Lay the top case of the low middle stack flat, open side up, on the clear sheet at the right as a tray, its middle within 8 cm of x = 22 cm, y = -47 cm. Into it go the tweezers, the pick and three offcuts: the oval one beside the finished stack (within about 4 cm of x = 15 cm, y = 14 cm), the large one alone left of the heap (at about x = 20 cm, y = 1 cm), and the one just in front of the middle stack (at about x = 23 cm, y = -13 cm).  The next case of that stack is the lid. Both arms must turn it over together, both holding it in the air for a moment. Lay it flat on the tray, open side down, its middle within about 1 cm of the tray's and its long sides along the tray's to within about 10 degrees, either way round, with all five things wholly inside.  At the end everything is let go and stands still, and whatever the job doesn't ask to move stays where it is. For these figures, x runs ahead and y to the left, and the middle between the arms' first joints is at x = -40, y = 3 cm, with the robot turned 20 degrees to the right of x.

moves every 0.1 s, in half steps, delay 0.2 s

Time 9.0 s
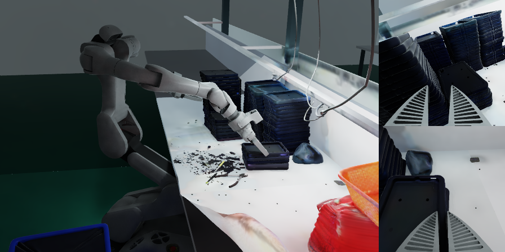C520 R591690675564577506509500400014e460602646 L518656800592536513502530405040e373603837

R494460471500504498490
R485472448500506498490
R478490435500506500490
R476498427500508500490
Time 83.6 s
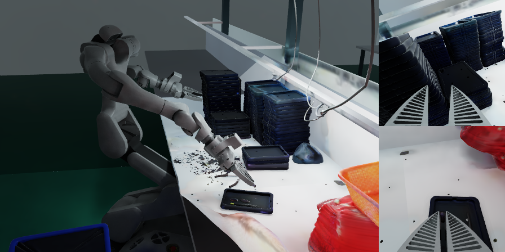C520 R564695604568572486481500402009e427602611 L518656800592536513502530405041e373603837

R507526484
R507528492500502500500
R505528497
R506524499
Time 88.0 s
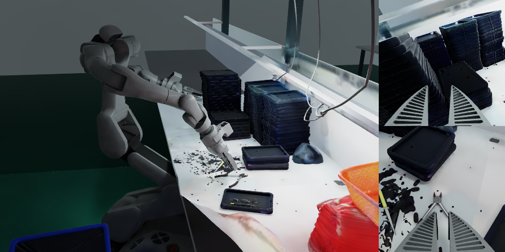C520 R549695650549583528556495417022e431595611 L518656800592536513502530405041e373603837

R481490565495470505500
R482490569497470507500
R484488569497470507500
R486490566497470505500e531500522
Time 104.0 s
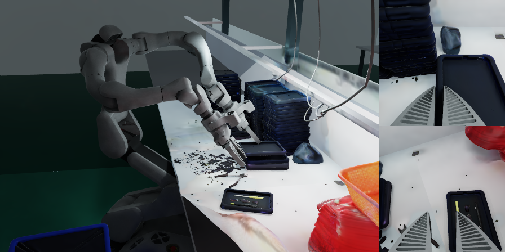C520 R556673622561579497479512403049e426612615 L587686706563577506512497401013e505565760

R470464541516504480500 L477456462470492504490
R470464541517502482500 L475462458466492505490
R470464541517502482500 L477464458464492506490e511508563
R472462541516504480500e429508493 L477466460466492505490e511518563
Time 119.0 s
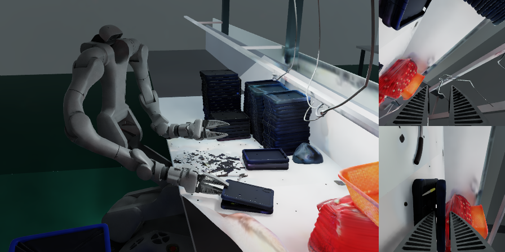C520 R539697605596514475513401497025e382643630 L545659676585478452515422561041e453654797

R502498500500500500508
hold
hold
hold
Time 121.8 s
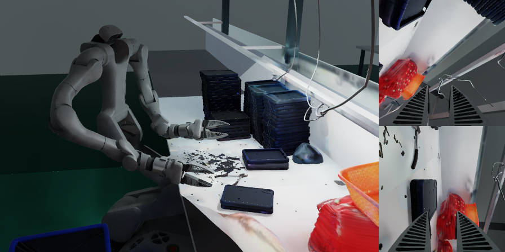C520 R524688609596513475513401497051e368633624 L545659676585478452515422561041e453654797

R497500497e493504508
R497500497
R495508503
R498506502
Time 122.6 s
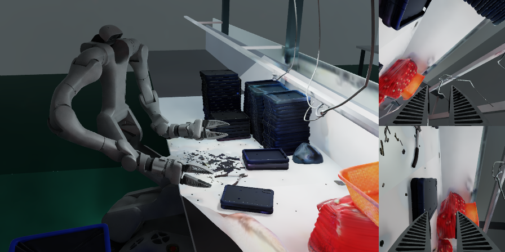C520 R523688608596514475513401497051e367634625 L545659676585478452515422561041e453654797

hold
hold
hold
hold
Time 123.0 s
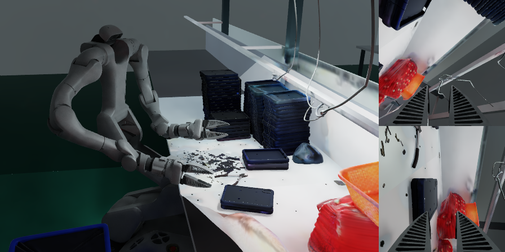C520 R523688608596514475513401497051e367634625 L545659676585478452515422561041e453654797

hold
hold
hold
hold
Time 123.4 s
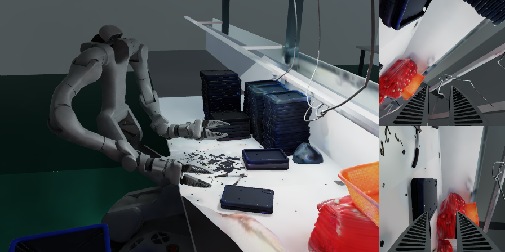C520 R523688608596514475513401497051e367634625 L545659676585478452515422561041e453654797

hold
hold
hold
hold
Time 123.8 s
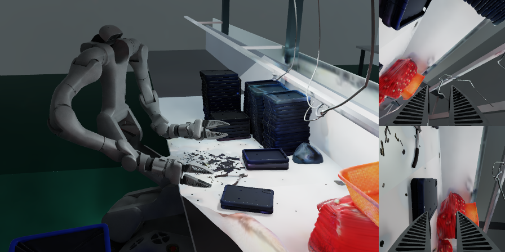C520 R523688608596514475513401497051e367634625 L545659676585478452515422561041e453654797

hold
hold
hold
hold
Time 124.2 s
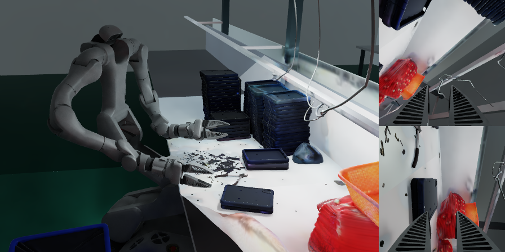C520 R523688608596514475513401497051e367634625 L545659676585478452515422561041e453654797

done
